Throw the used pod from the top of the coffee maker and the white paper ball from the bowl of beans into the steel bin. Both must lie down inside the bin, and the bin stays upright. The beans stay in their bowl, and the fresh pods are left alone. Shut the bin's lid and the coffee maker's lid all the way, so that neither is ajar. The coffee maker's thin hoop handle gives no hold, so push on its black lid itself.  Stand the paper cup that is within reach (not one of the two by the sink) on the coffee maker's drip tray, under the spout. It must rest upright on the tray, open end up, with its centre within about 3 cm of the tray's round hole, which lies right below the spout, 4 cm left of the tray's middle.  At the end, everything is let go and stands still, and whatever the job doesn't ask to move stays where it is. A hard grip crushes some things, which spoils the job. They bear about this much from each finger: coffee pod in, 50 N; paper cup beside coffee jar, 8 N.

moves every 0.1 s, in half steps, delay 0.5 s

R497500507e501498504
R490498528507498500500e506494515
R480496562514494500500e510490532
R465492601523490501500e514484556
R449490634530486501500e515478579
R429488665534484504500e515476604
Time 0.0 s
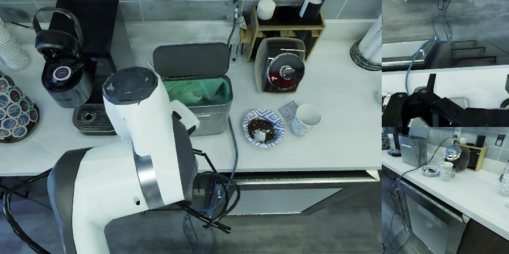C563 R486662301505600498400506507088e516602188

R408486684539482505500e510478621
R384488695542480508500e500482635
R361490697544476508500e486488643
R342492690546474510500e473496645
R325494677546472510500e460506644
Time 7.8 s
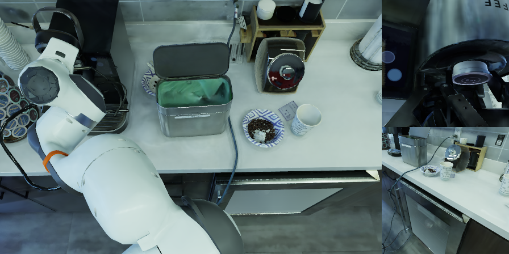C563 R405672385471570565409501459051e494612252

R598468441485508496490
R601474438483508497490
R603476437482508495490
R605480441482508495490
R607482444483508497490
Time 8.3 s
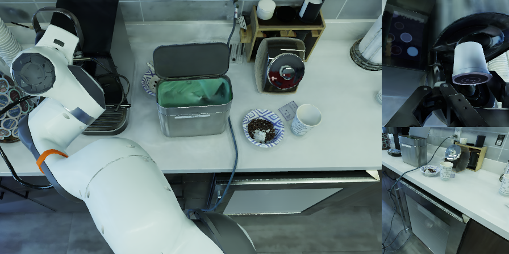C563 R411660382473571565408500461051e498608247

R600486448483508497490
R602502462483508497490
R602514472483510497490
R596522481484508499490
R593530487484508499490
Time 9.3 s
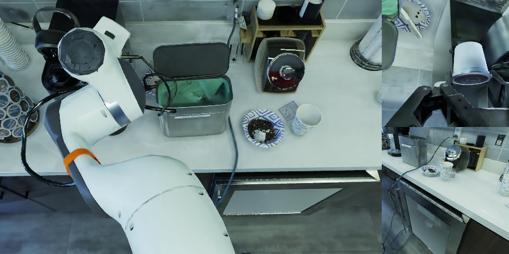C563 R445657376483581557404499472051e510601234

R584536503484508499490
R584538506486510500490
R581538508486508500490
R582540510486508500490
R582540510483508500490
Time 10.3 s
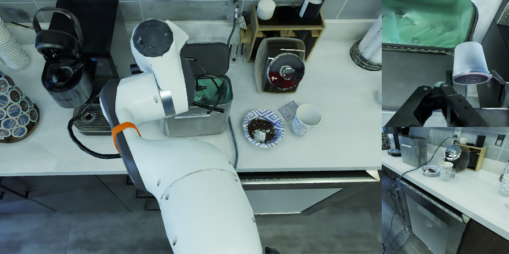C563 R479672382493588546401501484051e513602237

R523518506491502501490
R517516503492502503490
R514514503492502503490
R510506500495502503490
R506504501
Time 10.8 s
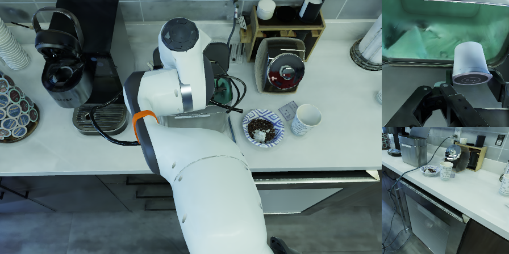C563 R493680385497591541401501489051e514603241

R503504501
R503506501
R503508501
R503506501
R500504500
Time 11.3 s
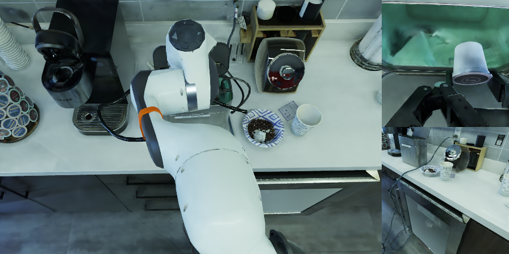C563 R496685385498592539400502490051e514604244

hold
R500496500
R499494498
R499494498
R499494498
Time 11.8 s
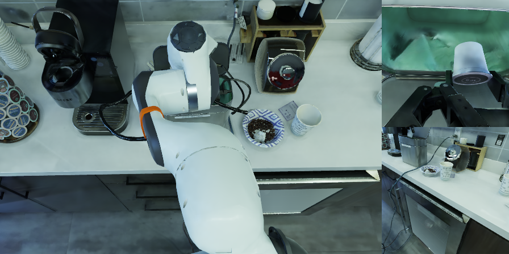C563 R497687385498593538400502490051e514604245

R501494497
R501494497
R501494497
R501496497
R501496497
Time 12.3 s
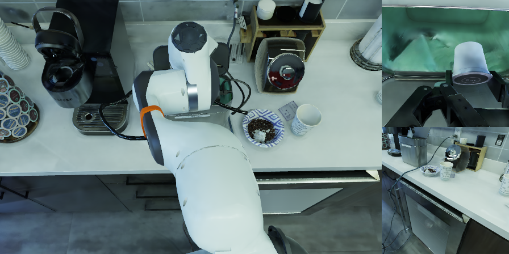C563 R497687386497593538400501490051e514605245

R501498497
hold
hold
hold
hold
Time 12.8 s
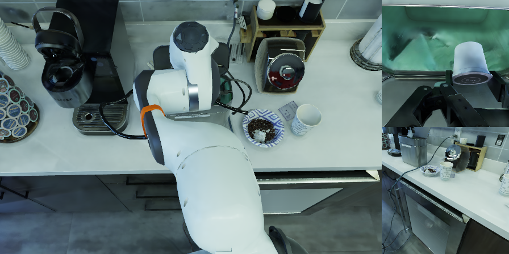C563 R497687386496592538400500490051e514604245

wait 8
R499498498497500499514
R499498498497500499511
R499498498497500499511
R498498501500500500506
hold
hold
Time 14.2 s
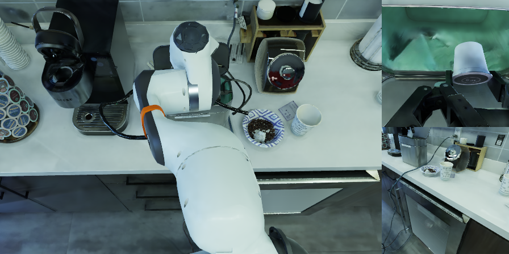C563 R497687386496593538400500490051e514604245

hold
hold
hold
hold
hold
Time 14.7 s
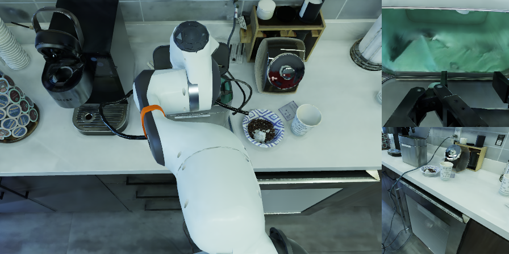C563 R497687385496593537400500490062e514604245

R506500501
R512500499497502499500
R528500495
R546500493496506501500
R570498486494508502500
R589498481493510500500
R592496476493512500500
R594496475491512501500
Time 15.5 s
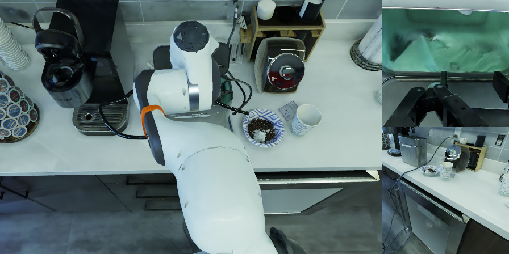C563 R497687385496593537400500491062e514604245

R592498471491512501500
R589500471492510503500
R592500471492510503500
R592500471492512503500
R592500471491512501500
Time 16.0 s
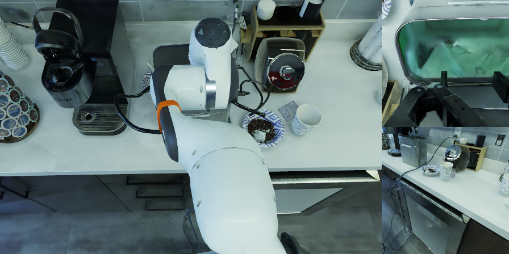C563 R511687383499594534400500497062e516604244

R592502471491512501500
R591502474491512501500
R588502476492512503500
R579514478492512503500
R573526479491510501500
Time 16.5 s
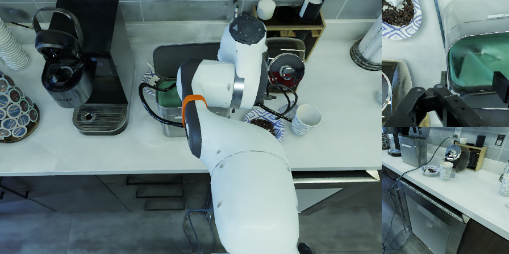C563 R529686379500596529400499504062e519603243

R562550477491512501500
R553572478491512501500
R546584478491512501500
R544592480491512501500
R545594481493512500500
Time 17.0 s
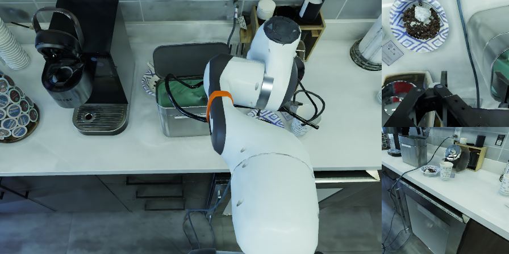C563 R545687374502597523401499512062e522603242

R544594482494514499500
R542590483496512498500
R539582486499512498500
R534570489499512498500
R530558491500510500500
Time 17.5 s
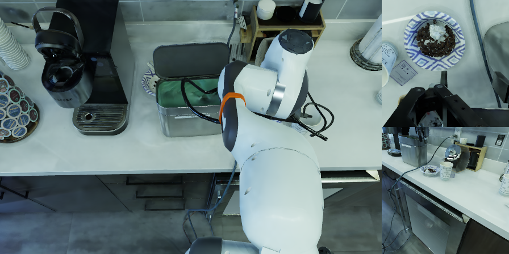C563 R554698368501599516402499518062e524604245

R525546495500510500500
R519532499502506499500
R516528499503506498500
R516526499503506498500
R516528499503506498500
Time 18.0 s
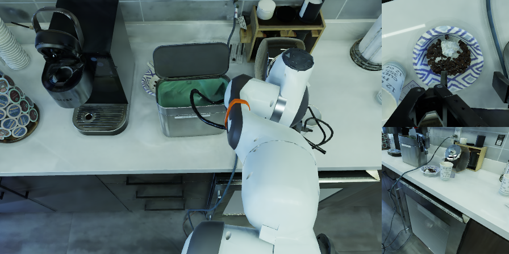C563 R560713364502599511403499524062e524607250

R518528498502506499500
R518528498502506499500
R516526499502506499500
R517526500503504498500
R514520503
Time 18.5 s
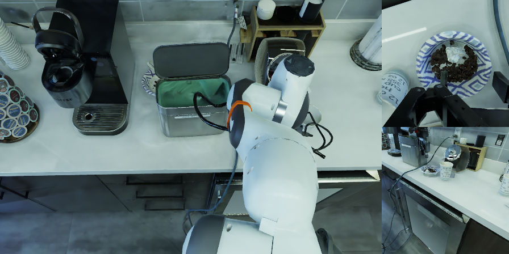C563 R562717363502600509404499527062e525608252

R511516502
R509512503
R509510503
R509510503
R509510503
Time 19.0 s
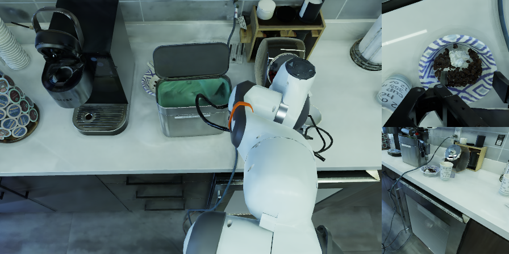C563 R564720362502600508404499528062e525608253

R508510502
R504508499
R503504501
hold
hold
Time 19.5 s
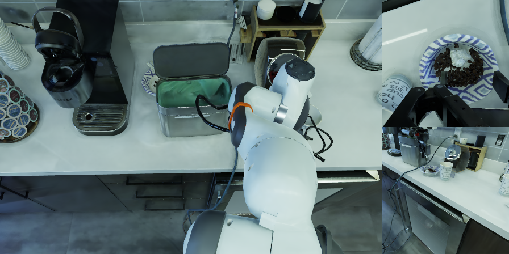C563 R564721362502600509404500528062e525609253

hold
R499514503
R501530504
R502560506
R501578509
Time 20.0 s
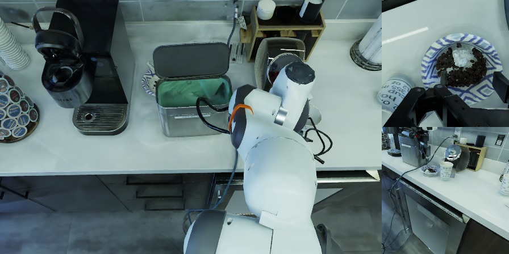C563 R565722362503599510404500529062e525609254

R502584511
R501572512
R500558510
R498544511
R498534511
R498526511
R498518511
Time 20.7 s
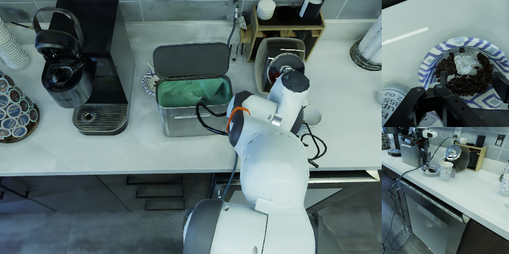C563 R566733363503599510405500530062e525612259

R498516511
R498514511
R498516511
R498520511
R498518511
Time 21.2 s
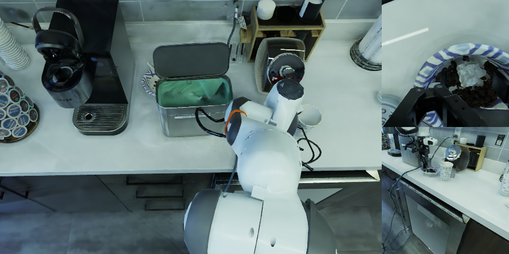C563 R566741364503599510405500530062e525615263

R498512511
R498506511
R496502512
R496500512
R497500509
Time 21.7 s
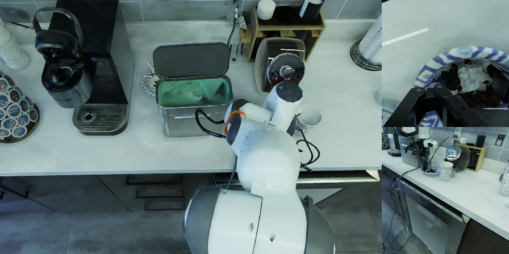C563 R566744364503599510405500530062e525616265

R499500506
hold
hold
hold
R498500497
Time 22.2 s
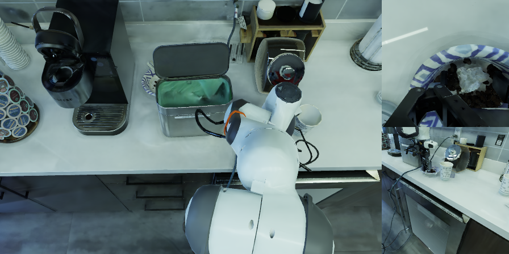C563 R566745365503599510404500530062e525617266

R498500497
R498500497
hold
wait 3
R500498500500500500460
R500498500500500500460
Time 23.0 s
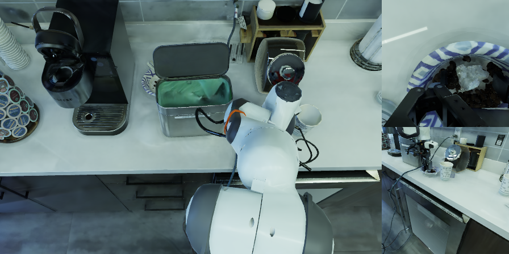C563 R566745365503599510404500529062e526617266

R500498500500500500460
R499498498500500500460
R499500498500500500460
R499500498500500500467
R499500498500502500467
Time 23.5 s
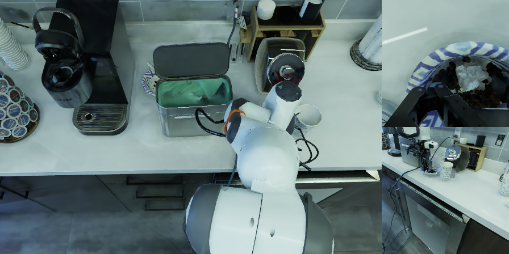C563 R566745365503599510404500529055e526617266

R499500498500500500467
hold
hold
hold
hold
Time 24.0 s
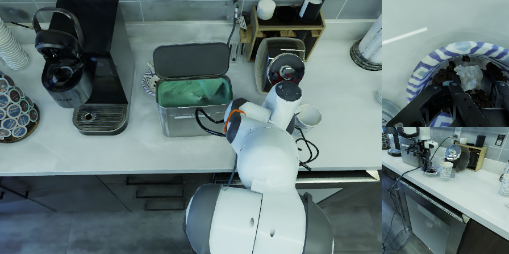C563 R566745365503599510404500529034e526617266

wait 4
R499494498
R501486497
R501468497
R499450498
R496412501
R494380502501498497490
R480360506505494497490
R467352508507492495490
R454354507509490496490
R448358509509488496490
R448362509511486495490
R449364511510486493490
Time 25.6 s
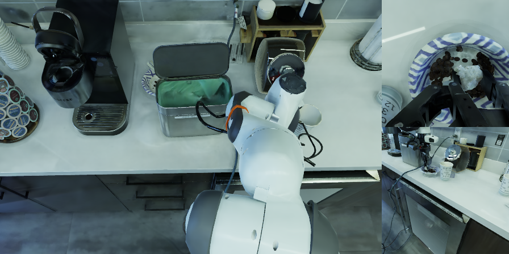C563 R564734366501599511404498527034e525614261

R447366512510486493490
R447366514511486495490
R445370516511488495490
R445374518511488495490
R445406518510488493490
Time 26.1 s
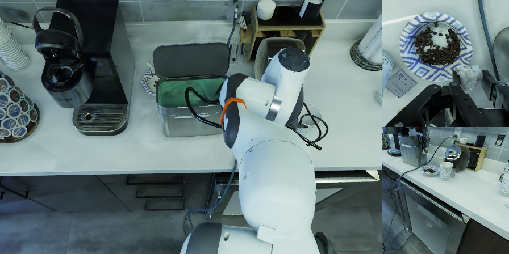C563 R555708370500598518402497518034e524606249

R443434519508490494490
R434472521507490493490
R426498524507490493490
R426508526507492493490
R422516531510494493490
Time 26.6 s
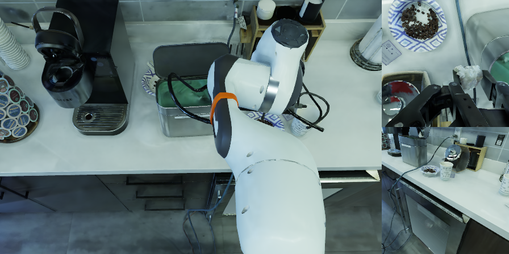C563 R543684373498597526400496507033e523602240

R423524536511494495490
R423528536511494495490
R450522529511498495490
R458524527508498494490
R465524524508498494490
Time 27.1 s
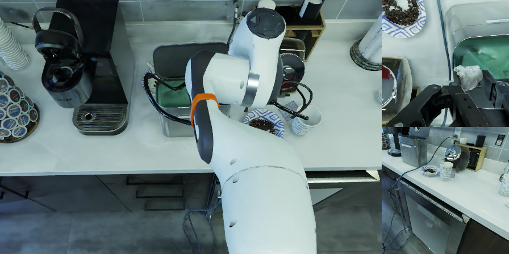C563 R528678376496596529400497498033e521602238

R465524524508498494490
R470526523508500494490
R476528521508502494490
R484526518507502495490
R488524518507502495490
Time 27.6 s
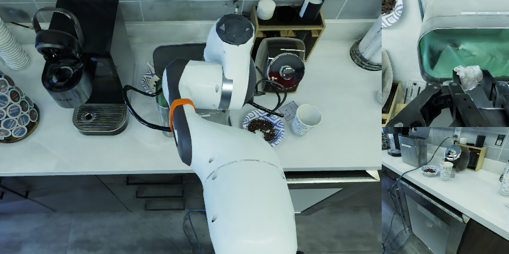C563 R515682379495594533400497492033e518602239

R494518516507502495490
R497516514507502495490
R499518513505504497490
R499522513505504497490
R499520513505504497490
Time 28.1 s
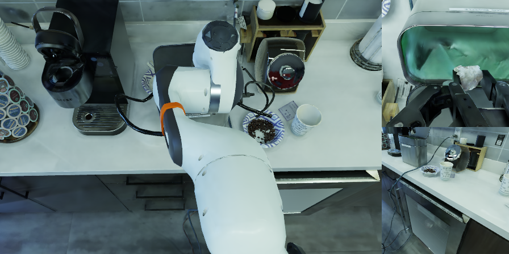C563 R509686381495594534401498490033e517603241

R499516513506502498490
R499510513506502498490
R500506510506502498490
R500504510506502498490
R500504510505502497490
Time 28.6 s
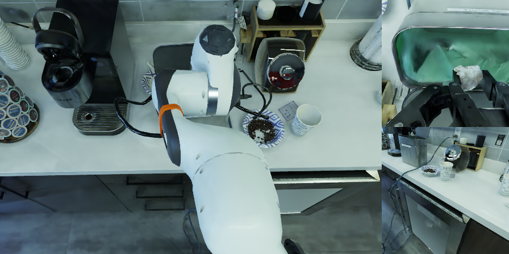C563 R508688381495594535401499489033e517603242

R498504508
R499504506
R501502504
hold
hold
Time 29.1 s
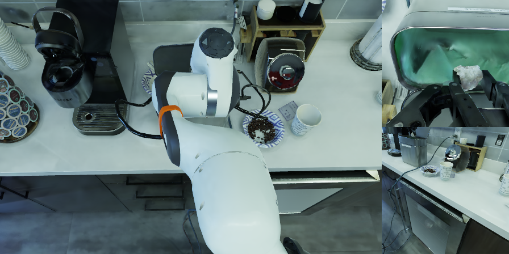C563 R508690382495593536401499489033e517603243

hold
hold
R503498501500500500525
R503498501500500500525
R503498501500500500525
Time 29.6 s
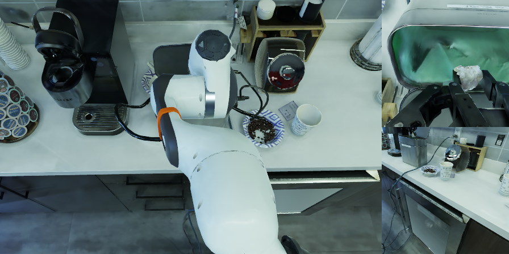C563 R508690383497593537401500490033e516603243

R503498501500500500518
R502498499500500500510
R500498500
hold
hold
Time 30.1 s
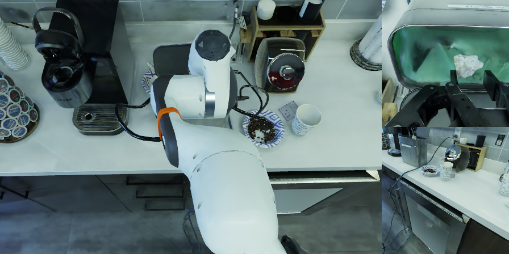C563 R508690383497593537400500490044e516603243

hold
hold
hold
hold
hold
